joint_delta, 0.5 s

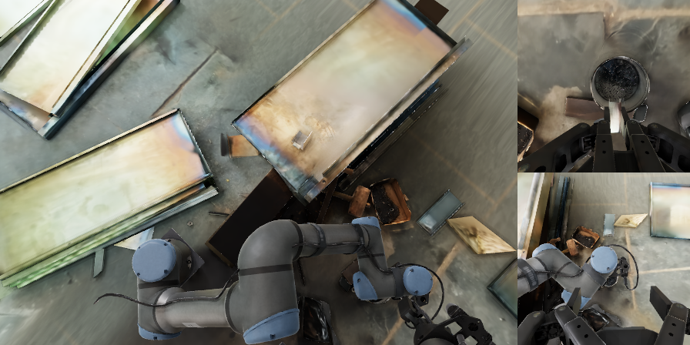R joints -72 -53 -113 -77 83 15, 370 -309 605, 47 2 -89, 2 -100 -1, 88. L joints -130 -135 -85 -49 90 46, 455 -294 148, 0 -1 -100, -100 -6 0, 15. Camera 165 15 1511, 19 18 -97, 70 -72 0

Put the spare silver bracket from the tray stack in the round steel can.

L483477506517500482485
